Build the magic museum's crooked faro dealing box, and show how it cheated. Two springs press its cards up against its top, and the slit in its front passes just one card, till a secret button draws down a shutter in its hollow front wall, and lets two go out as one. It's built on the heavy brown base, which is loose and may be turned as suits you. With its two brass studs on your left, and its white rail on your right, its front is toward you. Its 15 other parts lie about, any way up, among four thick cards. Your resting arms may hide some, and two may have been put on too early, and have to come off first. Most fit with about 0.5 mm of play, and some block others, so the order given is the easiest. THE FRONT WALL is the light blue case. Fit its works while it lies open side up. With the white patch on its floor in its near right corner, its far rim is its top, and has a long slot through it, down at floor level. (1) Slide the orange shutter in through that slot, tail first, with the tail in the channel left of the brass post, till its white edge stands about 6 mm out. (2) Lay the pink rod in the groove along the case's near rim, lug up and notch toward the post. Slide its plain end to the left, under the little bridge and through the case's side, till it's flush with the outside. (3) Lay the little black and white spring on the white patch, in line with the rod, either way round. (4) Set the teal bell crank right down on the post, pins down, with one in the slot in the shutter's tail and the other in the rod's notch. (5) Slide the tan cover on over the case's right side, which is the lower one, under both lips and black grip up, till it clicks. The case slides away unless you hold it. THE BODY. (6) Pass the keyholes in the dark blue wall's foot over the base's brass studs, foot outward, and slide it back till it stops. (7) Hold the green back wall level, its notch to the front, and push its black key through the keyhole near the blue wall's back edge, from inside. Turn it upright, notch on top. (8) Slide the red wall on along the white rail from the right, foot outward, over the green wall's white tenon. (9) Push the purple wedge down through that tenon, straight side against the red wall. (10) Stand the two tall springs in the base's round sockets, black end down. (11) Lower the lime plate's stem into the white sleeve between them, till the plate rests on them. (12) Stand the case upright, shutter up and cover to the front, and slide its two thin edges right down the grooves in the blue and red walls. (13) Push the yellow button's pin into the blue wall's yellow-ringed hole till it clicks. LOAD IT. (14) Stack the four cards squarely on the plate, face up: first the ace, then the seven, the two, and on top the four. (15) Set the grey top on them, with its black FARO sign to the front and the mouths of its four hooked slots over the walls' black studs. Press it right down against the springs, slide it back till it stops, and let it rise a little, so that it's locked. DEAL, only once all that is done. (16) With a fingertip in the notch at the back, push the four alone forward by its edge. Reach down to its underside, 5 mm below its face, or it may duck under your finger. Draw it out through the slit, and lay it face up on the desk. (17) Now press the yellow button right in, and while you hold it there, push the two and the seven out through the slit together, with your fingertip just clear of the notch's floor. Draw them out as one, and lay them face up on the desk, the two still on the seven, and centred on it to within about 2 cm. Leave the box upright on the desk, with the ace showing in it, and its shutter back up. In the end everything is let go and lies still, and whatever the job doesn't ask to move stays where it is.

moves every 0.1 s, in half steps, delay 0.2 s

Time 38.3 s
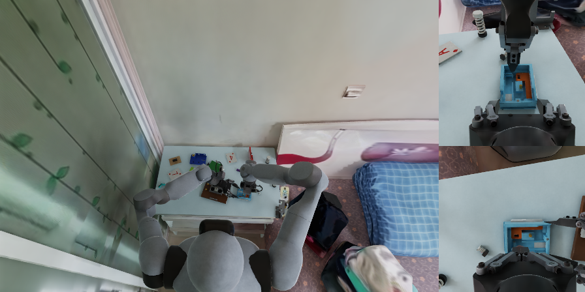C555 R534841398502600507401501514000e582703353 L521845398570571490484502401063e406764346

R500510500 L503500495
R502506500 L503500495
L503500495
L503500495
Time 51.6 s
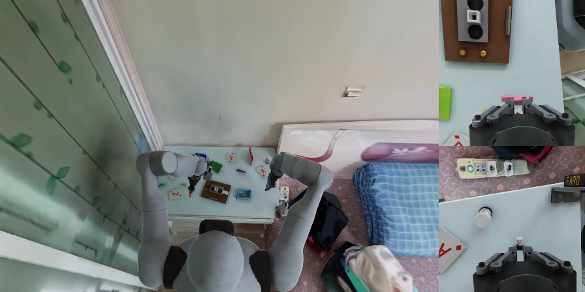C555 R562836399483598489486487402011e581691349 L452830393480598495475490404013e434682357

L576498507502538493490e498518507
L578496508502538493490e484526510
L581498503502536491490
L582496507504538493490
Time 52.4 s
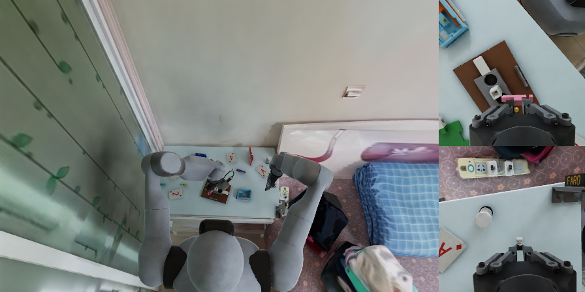C555 R562836399483598489487487402011e581691349 L482830396489599509426498432013e437689360

L577496510505538497490e511530512
L575496513508536498490e501540514
L579498506505534497490
L578498506508538498490
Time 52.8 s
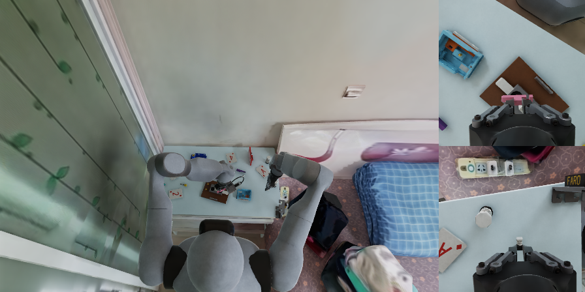C555 R562836399483598489487487402011e581691349 L497830398494599514410501456013e441694362

L574500509508538500490e521536509
L570506508509536502490e511550514
L571510506506532499490
L544506504504520499490
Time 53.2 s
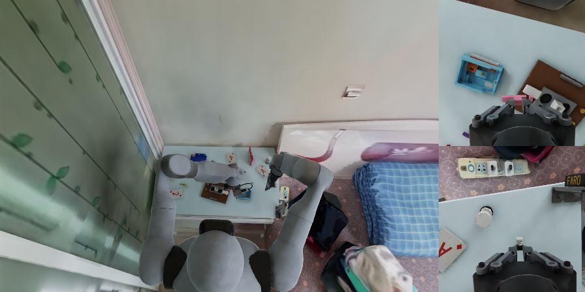C555 R562836399483598489487487402011e581691349 L512831399498598521402502483013e445700363

L535506508504518499490e498540507
L535510508506520501490e492554510
L537512501504516499490
L529508501502514500490
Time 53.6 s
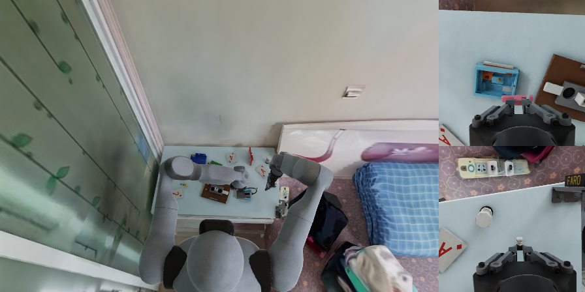C555 R562836399483598489487487402011e581691349 L520833400502597525400502500013e447708365

L524504507504512501490e495540503
L517506504502508501490e489546505
L516508500500506498490
L512504507502506500490
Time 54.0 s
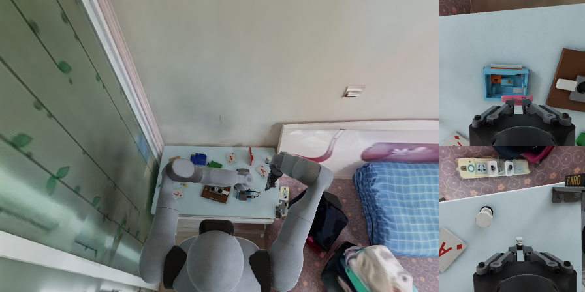C555 R562836399483598489487487402011e581691349 L525836399503596526400501509013e447716366

L510502508504506501490e490534500
L511504504502506501490e486544501
L514506497500504498490
L510498506
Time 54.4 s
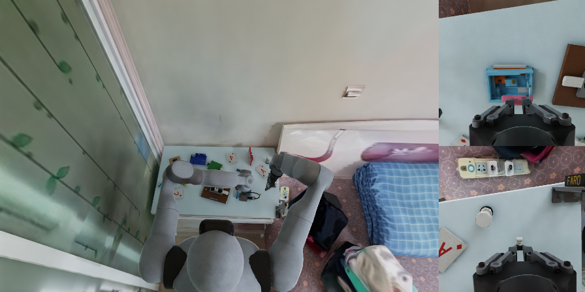C555 R562836399483598489487487402011e581691349 L527838400504596527401500514013e446721366

L503496505
L501496506e492516500
L501496506e492516500
L501496504
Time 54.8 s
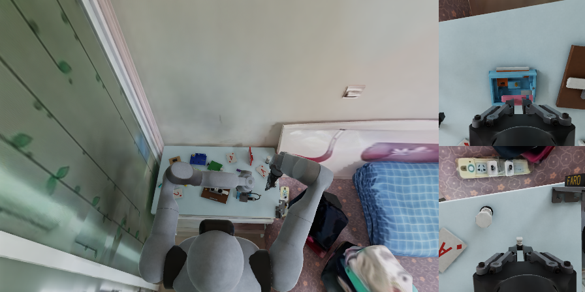C555 R562836399483598489487487402011e581691349 L528838400505596528401500516013e445724366

L499494506
L499494506
hold
hold
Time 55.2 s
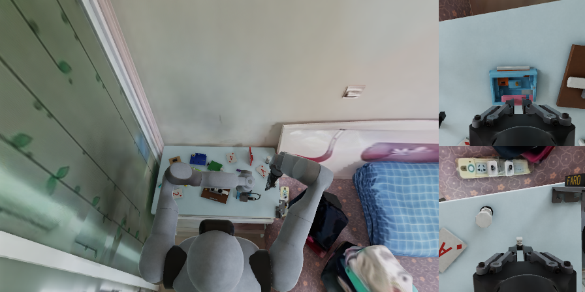C555 R562836399483598489487487402011e581691349 L528838400505596527401501515013e444725366

hold
hold
hold
hold
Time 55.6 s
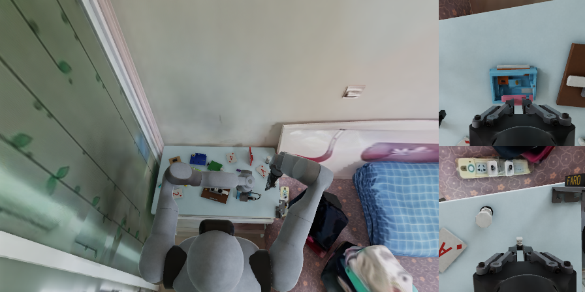C555 R562836399483598489487487402011e581691349 L528837401505596528401501515013e444726366

hold
L500508498
L500514498
L500514498
L500514498498500500490e491542496
L501516498e491550496
L504516493
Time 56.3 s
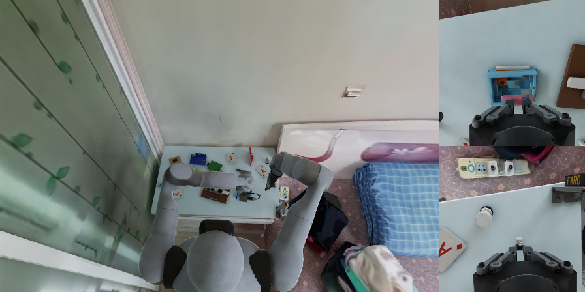C555 R562836399483598489487487402011e581691349 L528839401504596528401500516013e444728366

L501512498
L498510500
L500510498e493534496
L500512498e492540494
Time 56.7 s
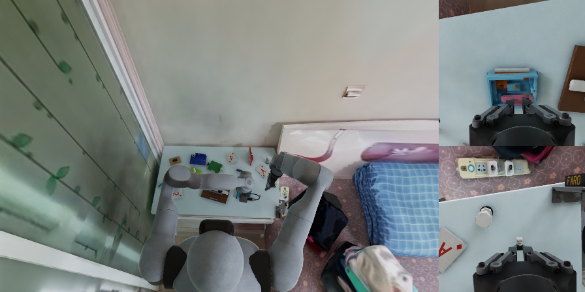C555 R562836399483598489487487402011e581691349 L528842400505596527401501515013e442734365

L503508497
L503502503
L500502502
L502504500e499526494
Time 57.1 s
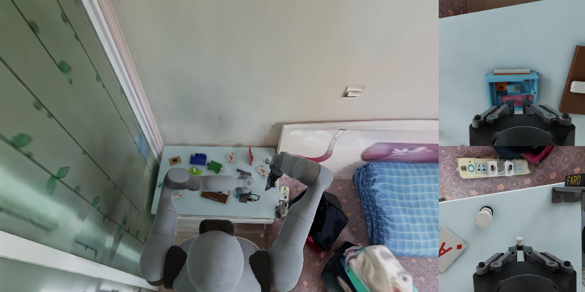C555 R562836399483598489487487402011e581691349 L528843401504596527401500515013e441739364

L504504499e499526494
L503504495
L501502496
L501502496
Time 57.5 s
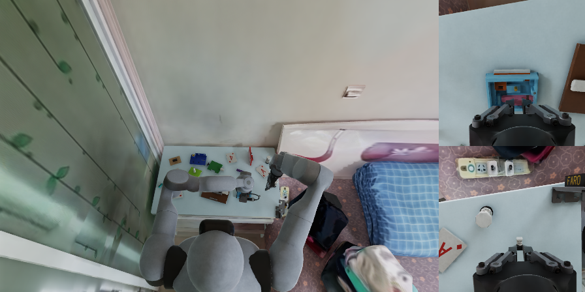C555 R562836399483598489487487402011e581691349 L528843401505596527401500515013e441741364

L501502496
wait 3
L500502498498498500514
L500502498498498500506
hold
L501496504
L501496504
